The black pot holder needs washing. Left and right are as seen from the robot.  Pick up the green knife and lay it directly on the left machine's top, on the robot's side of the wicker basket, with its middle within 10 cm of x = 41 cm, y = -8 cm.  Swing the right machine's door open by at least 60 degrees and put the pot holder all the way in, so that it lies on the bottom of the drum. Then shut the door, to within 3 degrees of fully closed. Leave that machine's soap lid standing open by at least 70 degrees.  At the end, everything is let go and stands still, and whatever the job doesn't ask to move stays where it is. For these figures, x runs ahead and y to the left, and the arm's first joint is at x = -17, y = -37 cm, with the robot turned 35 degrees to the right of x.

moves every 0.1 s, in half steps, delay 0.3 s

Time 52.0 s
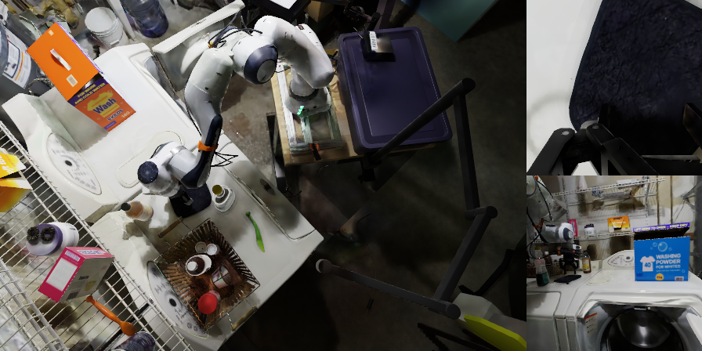C575 R416792310503600500574498433066e487682395

hold
hold
hold
hold
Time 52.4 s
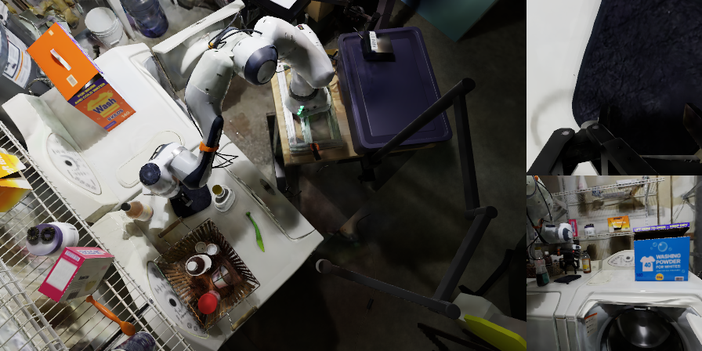C575 R415793309501600500574500432066e487682395

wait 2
R502506501
R502512501
R502514501
R502516501
R502518501
R502516501
R502516501
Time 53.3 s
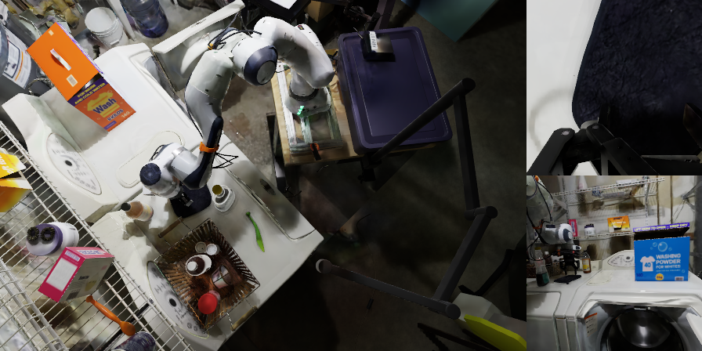C575 R415794309501600500574500432066e486682394

R502518501
R502514501
R502516501
R502518501
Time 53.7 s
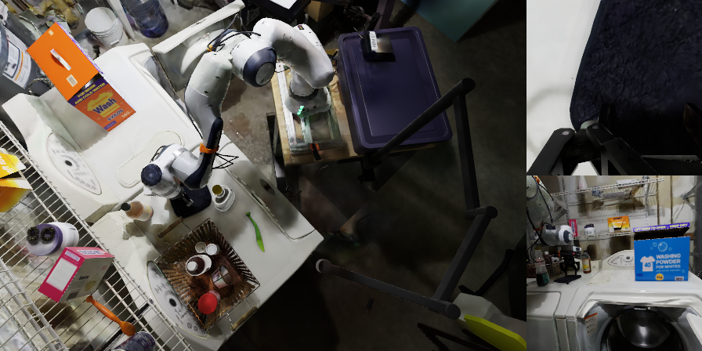C575 R415796309501600500574500433066e486683394

R502514501
R502518501
R502522501
R500500500
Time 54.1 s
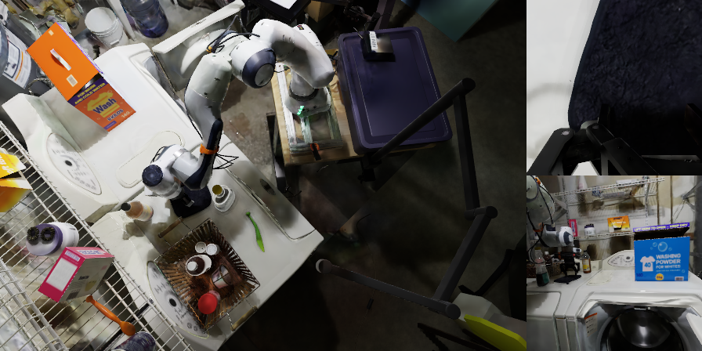C575 R415798309501600500574500433066e485684394

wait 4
R502508501
R502514501
R510514518500504500500
R518512538
R526512555500508500500
R536510573501510498500
R545510589502510497500
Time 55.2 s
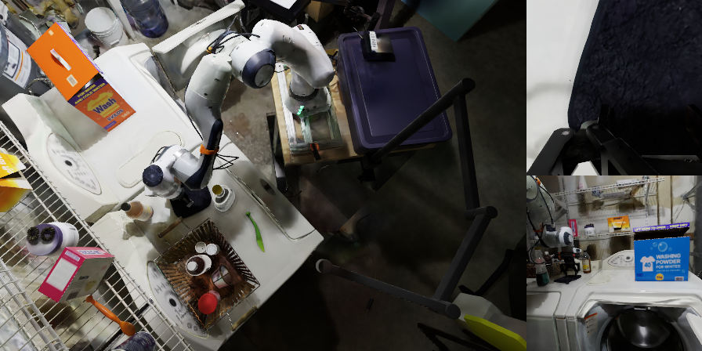C575 R415799309500600500574500432066e485684394

R552508593503510495500
R560506591503510495500
R565506587503510495500
R571504585502512494500
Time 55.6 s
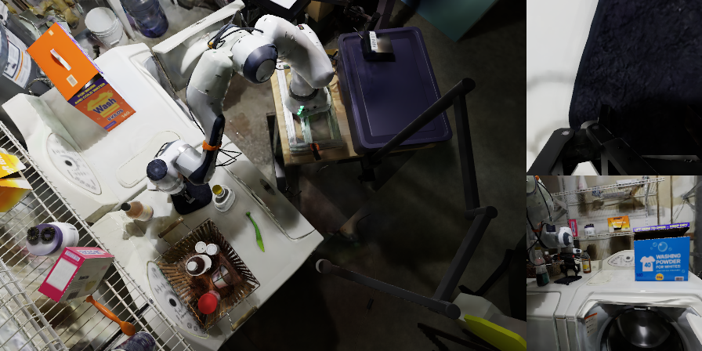C575 R416799316498600499571501429066e487679397

R575504582502512494500
R579504580502512494500
R579504577501512496500
R580502576501512496500
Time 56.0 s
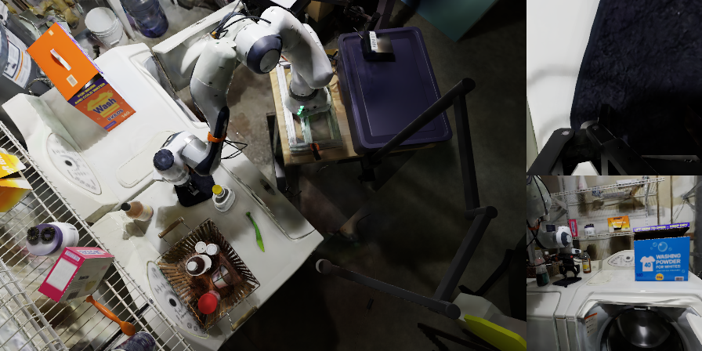C575 R421799324498600500567501426066e491673401

R580502576501512496500
R579502577502512494500
R579502577502512494500
R577502576501512496500
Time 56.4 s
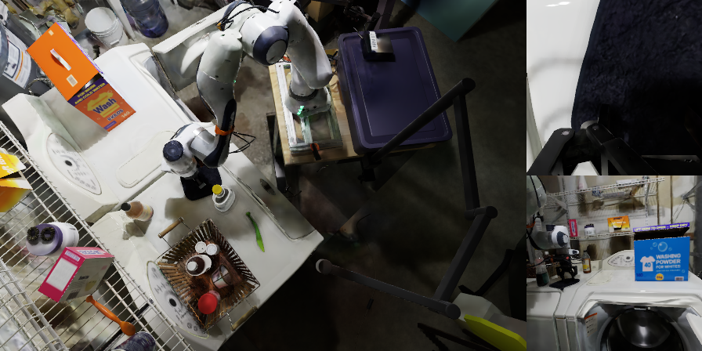C575 R428800331498600500564501423066e495668404

R576500573501512496500
R563500560501508496500
R550500544501506496500
R535498530501504496500
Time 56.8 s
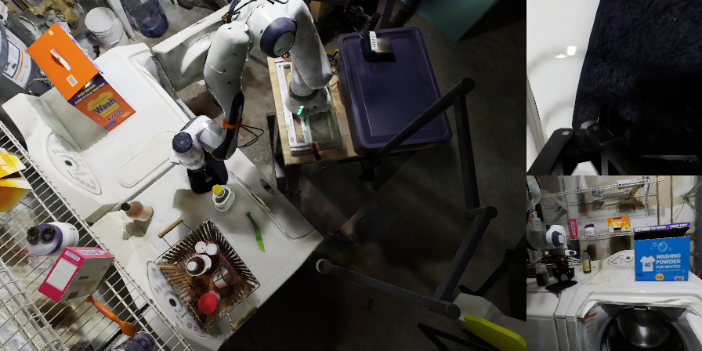C575 R436800339498600500559501420066e500663407

R527498520
R524470518
R522442517
R526428526492506495500
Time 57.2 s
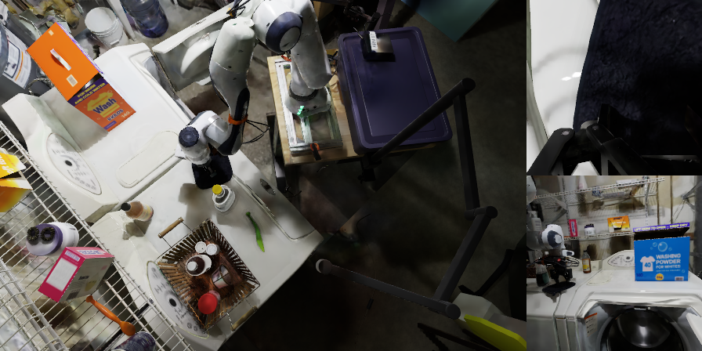C575 R439800343499600501558501419066e504660409

R528424535484510492500
R534436551475518491493
R537452564469522489493
R539464568465524492491
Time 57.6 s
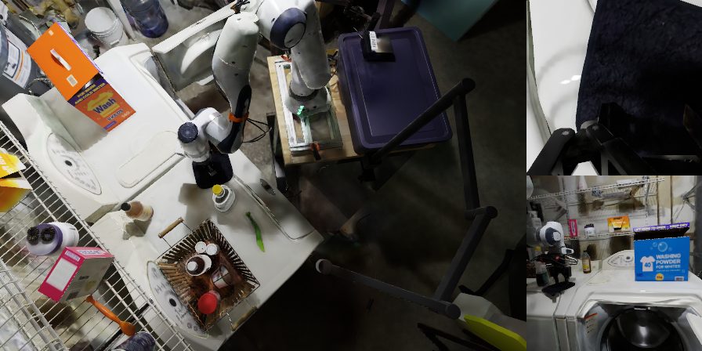C575 R441794343501600496553496415066e508657411

R540472571462526492500
R541474569462528492493
R538472566463528495500
R537470564463528495484
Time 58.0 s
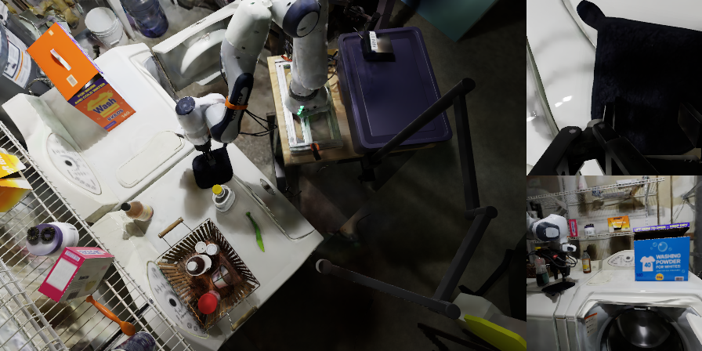C575 R444789350507598480540479411057e516653416

R537468560463526495487
R538468556464524493489
R533468548467520495500
R527470539472516496500
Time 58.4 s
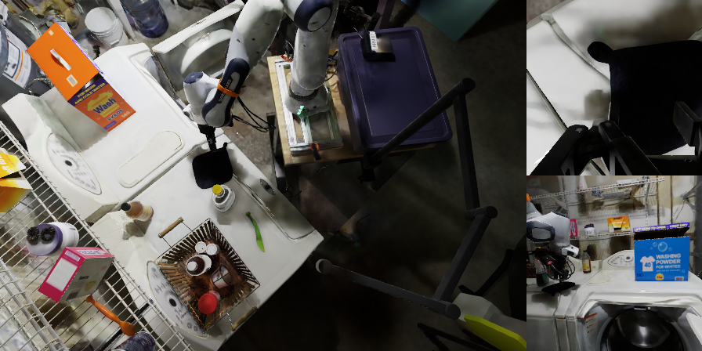C575 R448787360506591459522459412046e524650419

R521472523479508499500
R519474515481506500500
R515476510481506500500
R515476510481506500500
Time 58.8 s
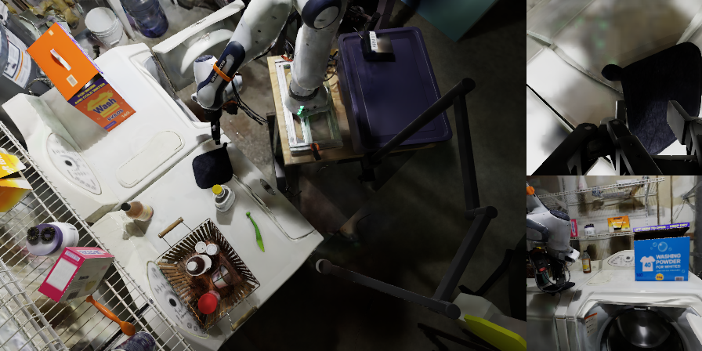C575 R452785368504584446508446416039e531648420

R513478513483506501500
R512478515483506501500
R513476513482506502500
R511478509484504502500
